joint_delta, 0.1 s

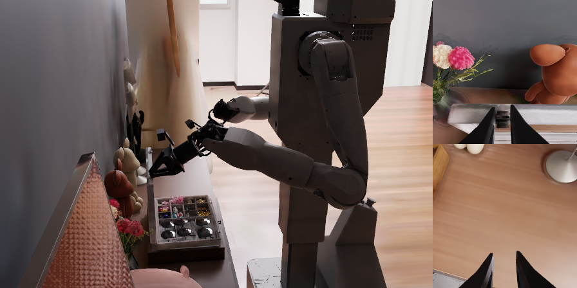R joints 6 -38 29 129 -68 -53 -51, 429 -129 159, 59 17 -79, 27 -96 -1, 22. L joints -5 37 1 -119 54 48 -28, 587 361 286, 86 4 -52, 4 -100 0, 14. Camera 541 1799 900, -10 -93 -34, -99 10 0

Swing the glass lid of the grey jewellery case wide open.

R500500500500500500500501 L437539508460532441479495
